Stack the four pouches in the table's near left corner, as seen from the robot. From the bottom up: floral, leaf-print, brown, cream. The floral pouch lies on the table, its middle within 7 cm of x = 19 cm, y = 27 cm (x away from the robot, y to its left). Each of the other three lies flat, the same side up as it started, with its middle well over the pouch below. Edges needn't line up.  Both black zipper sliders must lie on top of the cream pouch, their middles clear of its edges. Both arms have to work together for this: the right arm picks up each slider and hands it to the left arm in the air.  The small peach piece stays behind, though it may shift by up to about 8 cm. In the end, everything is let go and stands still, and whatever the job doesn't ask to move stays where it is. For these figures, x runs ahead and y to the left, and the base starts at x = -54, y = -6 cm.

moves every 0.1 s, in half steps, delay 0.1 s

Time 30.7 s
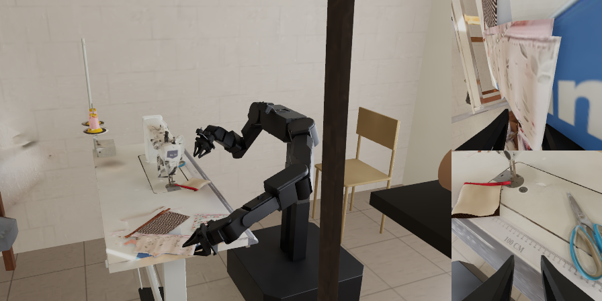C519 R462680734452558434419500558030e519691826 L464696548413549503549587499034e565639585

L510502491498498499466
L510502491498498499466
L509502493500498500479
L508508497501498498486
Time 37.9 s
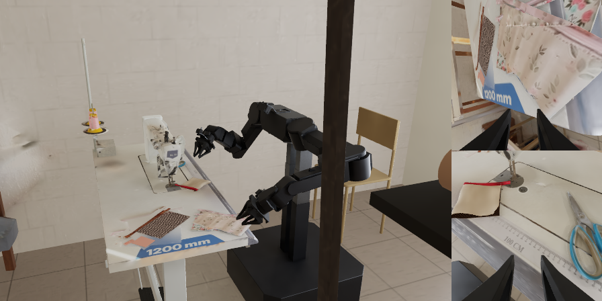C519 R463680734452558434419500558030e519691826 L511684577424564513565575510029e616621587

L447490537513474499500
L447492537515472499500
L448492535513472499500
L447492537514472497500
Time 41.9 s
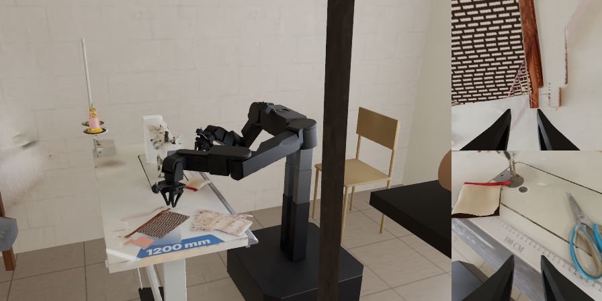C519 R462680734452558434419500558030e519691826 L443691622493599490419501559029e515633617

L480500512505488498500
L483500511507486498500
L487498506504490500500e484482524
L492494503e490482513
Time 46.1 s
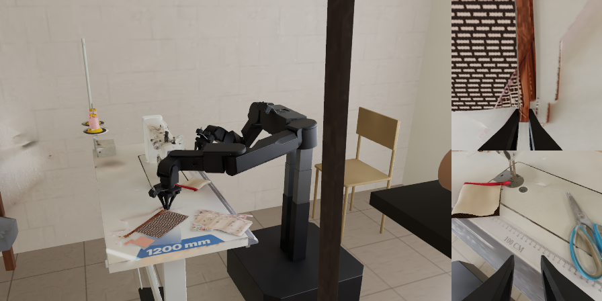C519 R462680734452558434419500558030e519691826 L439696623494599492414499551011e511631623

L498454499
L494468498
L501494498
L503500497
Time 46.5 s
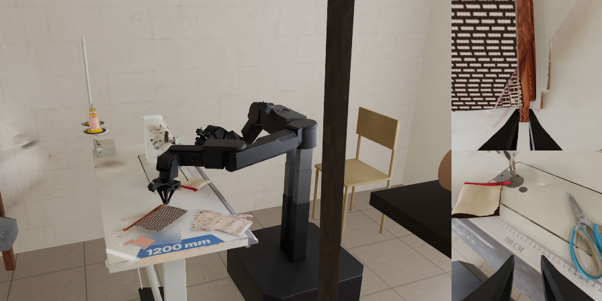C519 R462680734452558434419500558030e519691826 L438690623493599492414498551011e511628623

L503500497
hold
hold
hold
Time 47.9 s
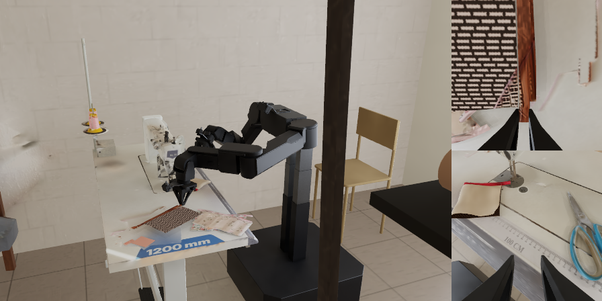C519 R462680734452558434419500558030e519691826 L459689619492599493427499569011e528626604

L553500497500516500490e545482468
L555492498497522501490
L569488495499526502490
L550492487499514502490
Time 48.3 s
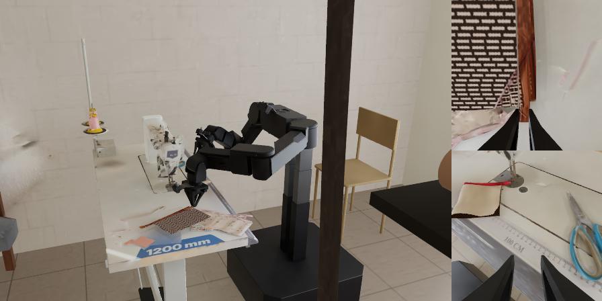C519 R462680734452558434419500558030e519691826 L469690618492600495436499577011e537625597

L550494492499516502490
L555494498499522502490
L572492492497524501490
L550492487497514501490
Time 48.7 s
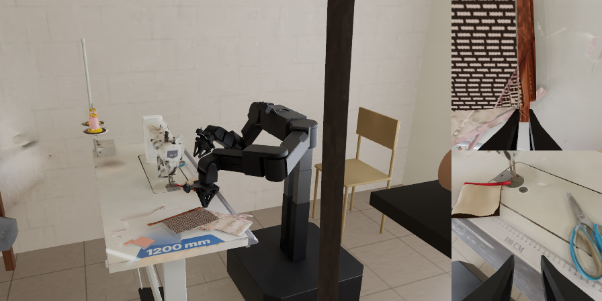C519 R462680734452558434419500558030e519691826 L482690615492600495447500585011e550623590

L550492494500516500490
L555494496500522500490
L573492488499522502490
L550494487499512502490
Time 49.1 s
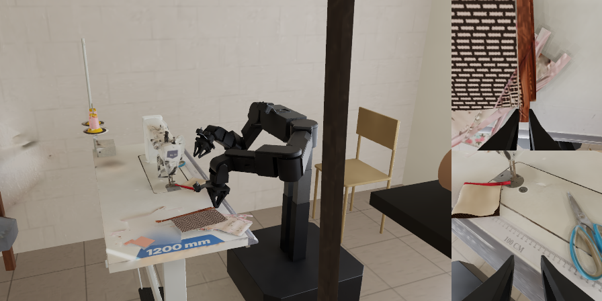C519 R462680734452558434419500558030e519691826 L494689613491600496459500591011e562621586

L550494494499514502490
L553494497499522502490
L575492489500522500490
L551494485498512499490
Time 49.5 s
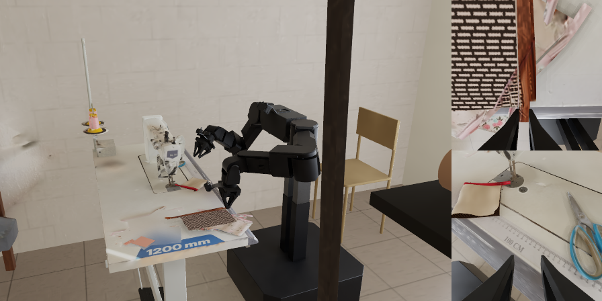C519 R462680734452558434419500558030e519691826 L506689611491600498471500596011e574620583

L542498493499512502490
L535498499499516504490
L546500492499512502490e551488501
L536500490500508500490e542488501
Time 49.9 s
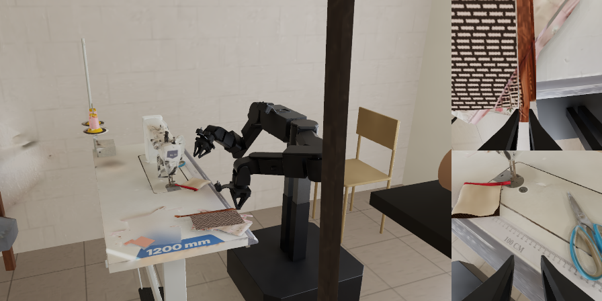C519 R462680734452558434419500558030e519691826 L513689610491600498479500598011e584620582

L524496494500508500490
L511504498
L506508496
L503514499499502502490
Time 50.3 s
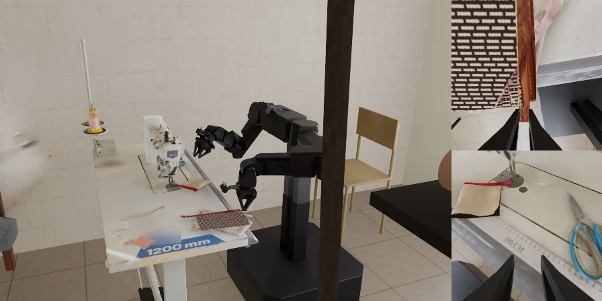C519 R462680734452558434419500558030e519691826 L518690609492600499483500598011e590618583

L504516500
L509520499498502499490
L510520497
L508516501
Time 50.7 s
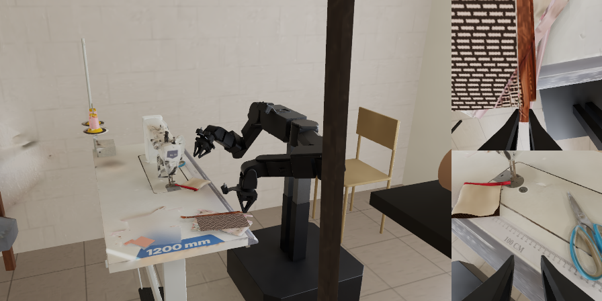C519 R462680734452558434419500558030e519691826 L519692609490600498484501599011e591619583

L506510500
L502506501
L500504500501502498520
L500504500500502500520
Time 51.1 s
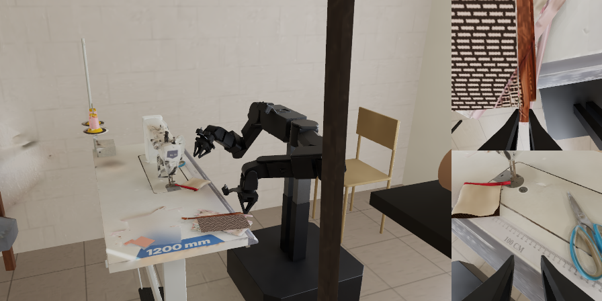C519 R462680734452558434419500558030e519691826 L519693609491600498485500599012e591619583

L499504497500500500517
hold
hold
hold
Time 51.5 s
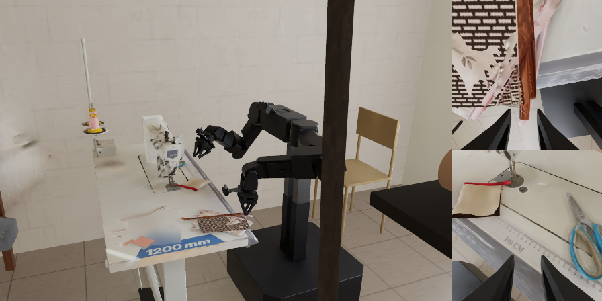C519 R462680734452558434419500558030e519691826 L520693609491600498485500599029e591619583

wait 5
L495476507501502503471
L490452513500506504471
L471456536501510509484
L457468561501514513500
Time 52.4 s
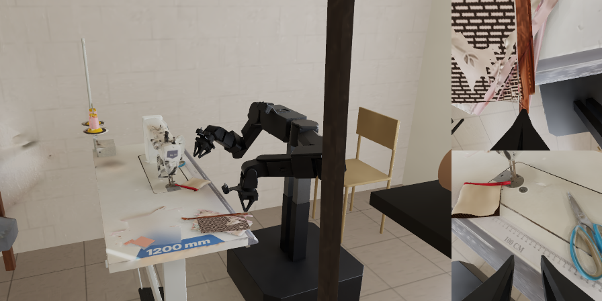C519 R462680734452558434419500558030e519691826 L519690609491600499486500599000e590619583

L459488577501520509500
L458490580501522509500
L461494577502518507500
L462498580502518507500
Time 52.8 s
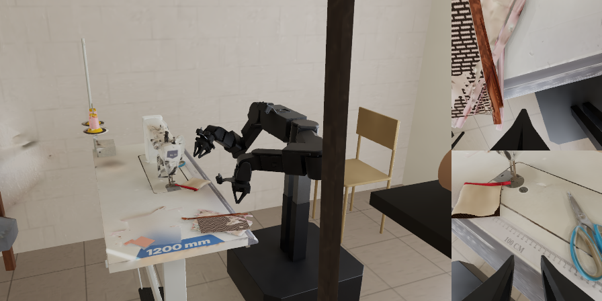C519 R462680734452558434419500558030e519691826 L510687622484599500495500600000e580618583

L477498558502514505500
L480498557502514505500
L472498560502514507500
L462498582502520507500
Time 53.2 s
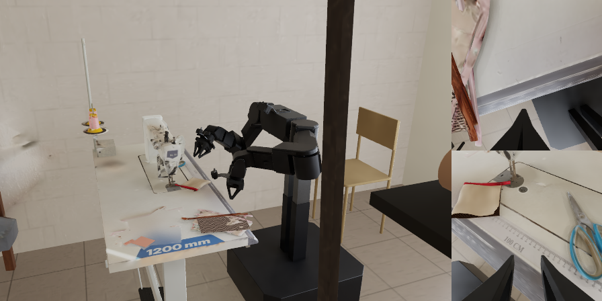C519 R462680734452558434419500558030e519691826 L505687630480598501501499600000e570619584

L476498561503516503500e446518511
L480498557503514503500e454520512
L471498557502512507500
L461496577501518509500
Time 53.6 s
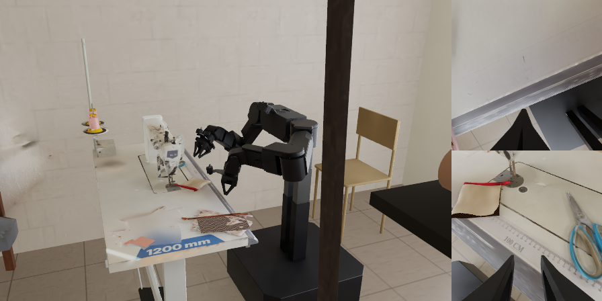C519 R462680734452558434419500558030e519691826 L499688641478598504509498600000e560621587

L471494557502514507500
L477498549502510505500
L469498552502510507500
L460498575501516509500
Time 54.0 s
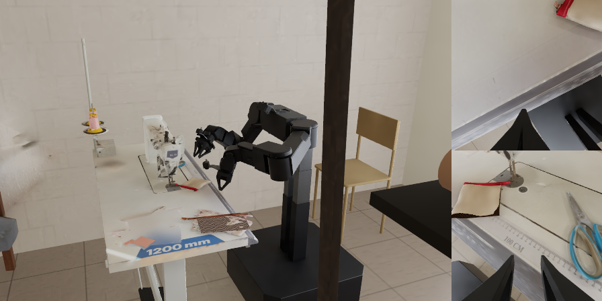C519 R462680734452558434419500558030e519691826 L493687653474596507518497598000e548623591

L467498552500512506500
L468498543502508505500e459520523
L462500548502508507500e455524528
L456502569503512508500
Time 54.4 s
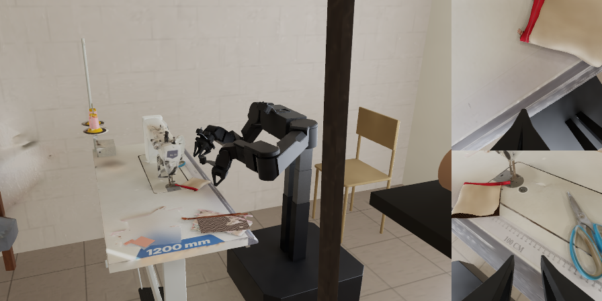C519 R462680734452558434419500558030e519691826 L488687662471595509525498597000e539624596

L470500550500510506500
L466498543500508506500
L461502549502508507500
L455502562501512509500
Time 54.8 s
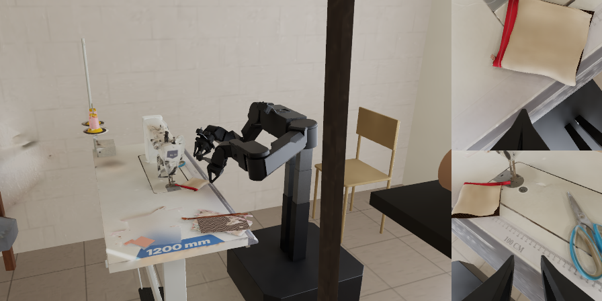C519 R462680734452558434419500558030e519691826 L481688674467594512532499595000e529627602

L470504549500510504500
L474502533500504504500e473516524
L475504531500504504500e477518521
L478506534501506503500
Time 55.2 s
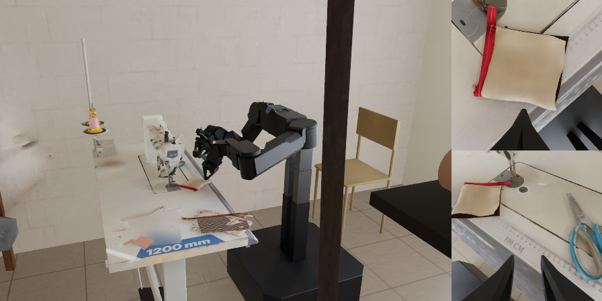C519 R462680734452558434419500558030e519691826 L476689682465592515538499593000e523629608

L479500531501506503500
L481498521500502504500
L483500515500502504500
L486500518
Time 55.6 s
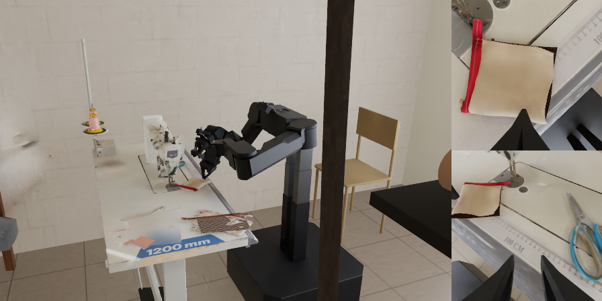C519 R462680734452558434419500558030e519691826 L473689686464592516541500591000e520631611

L487502516
L487500516499502502500
L487500516501504503500
L489500511
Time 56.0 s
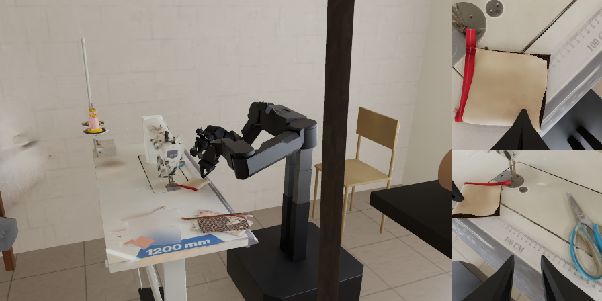C519 R462680734452558434419500558030e519691826 L472689689464592517543500590000e518631613

L492502503
L494500504
L494498504
L494498504
L494498504
L497498503
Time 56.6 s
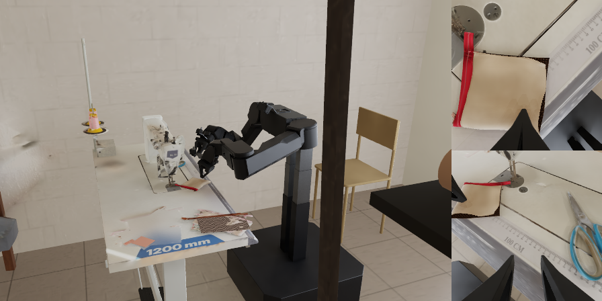C519 R462680734452558434419500558030e519691826 L471689689464592518543500590000e518631614

hold
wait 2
L499516502
L499532502
L504546500
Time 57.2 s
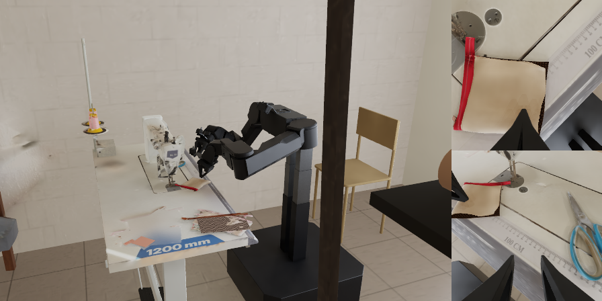C519 R462680734452558434419500558030e519691826 L470690690462591518543500590000e518632614

L506550496
L504532495
L507524494
L517522479498498495500
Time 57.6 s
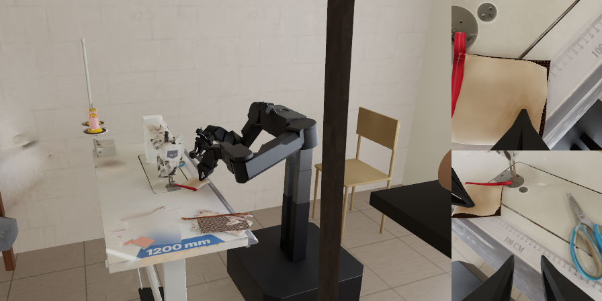C519 R462680734452558434419500558030e519691826 L470694691461590519544500590000e518635614

L525522463496498494500
L532522450496500494500
L539522444496500494500
L541522445497500492500e544510457
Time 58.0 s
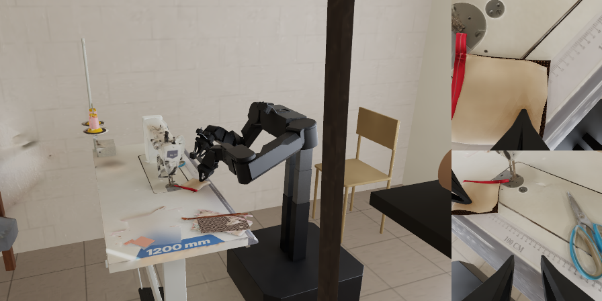C519 R462680734452558434419500558030e519691826 L470694687460589519544500590000e521635611

L542522448497500492500e544510457
L541522449498498493500
L541522454498500493500
L543522455498500493500
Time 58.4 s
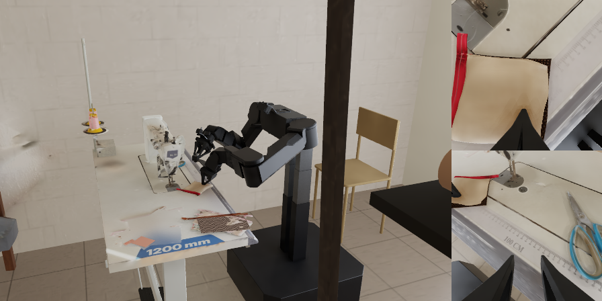C519 R462680734452558434419500558030e519691826 L474694678459589518543502590000e528635604

L544522453499500491500
L544522453499500491500
L542522452498498493500
L544522453498500493500
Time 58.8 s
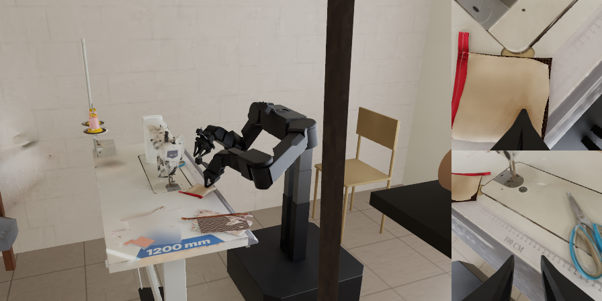C519 R462680734452558434419500558030e519691826 L478694669459589518543501590000e537634597

L546522453499500491500
L536522467497498490500
L527522485497498492500e519512490
L523502496498502493500e508506495
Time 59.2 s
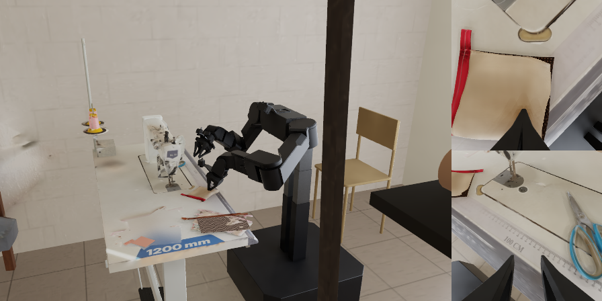C519 R462680734452558434419500558030e519691826 L481694663459590517543502590000e543633593

L523486500501502492500
L520466499500500494500
L512452502
L506458502
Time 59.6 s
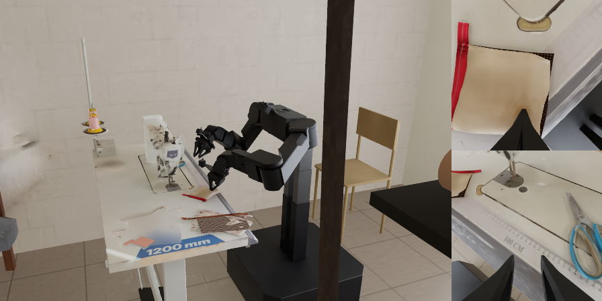C519 R462680734452558434419500558030e519691826 L483691663464592517542500591000e543633593

L506478502
L511494500
L511496500
L511496500
L511496500
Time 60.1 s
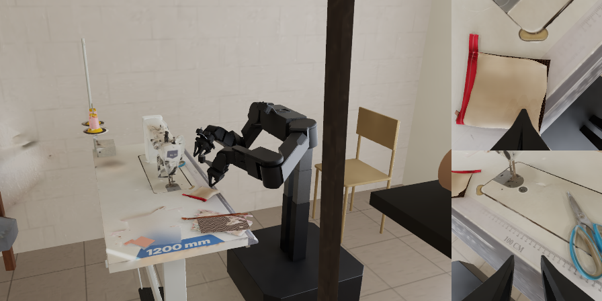C519 R462680734452558434419500558030e519691826 L483688663463591517543501590000e544631593

L508496501
L504496501
hold
hold
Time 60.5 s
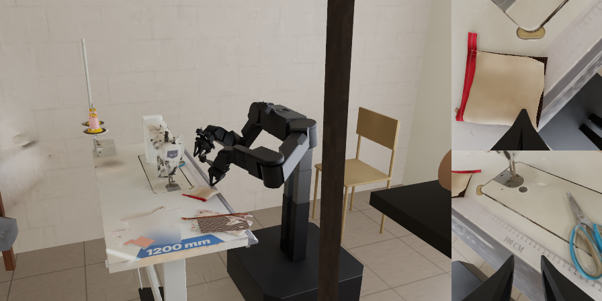C519 R462680734452558434419500558030e519691826 L484688663463591517543501590000e544630592

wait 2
L471500493501502503530
L441498486502502505530
L414500473502496507524
L431498478502494505505
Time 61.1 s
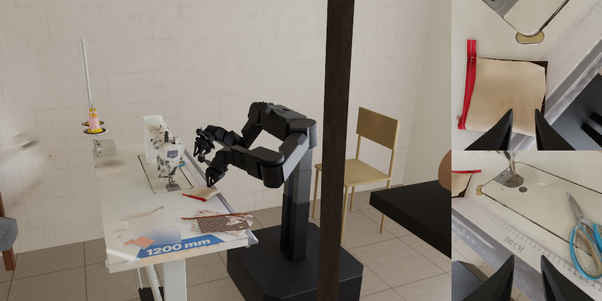C519 R462680734452558434419500558030e519691826 L478688661462590520546500589029e543630593

L435498485502496505500
L427500484502498505500
L415500480502496507500e473518515
L434500481502494505500e480518512
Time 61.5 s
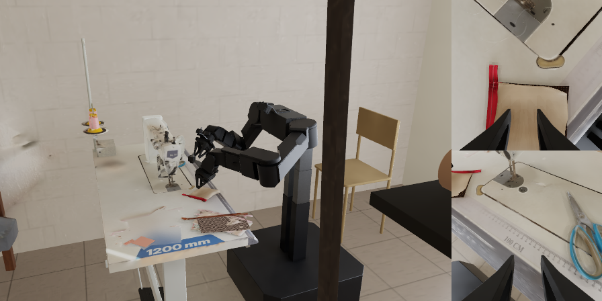C519 R462680734452558434419500558030e519691826 L466687660459589521547501588029e540631595

L448510484503496503500
L459524489
L461528489502496501500
L467524491
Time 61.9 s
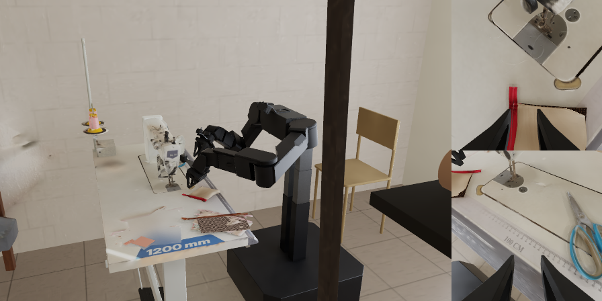C519 R462680734452558434419500558030e519691826 L459686658456587522547501588029e538631596

L473524492
L474520494
L478520496500498500500
L479520494
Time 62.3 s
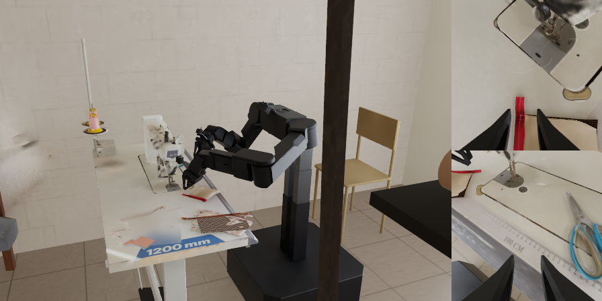C519 R462680734452558434419500558030e519691826 L455687657456587523546501589029e536632597

L479522494500498500500
L480522496
L486520497
L493518497
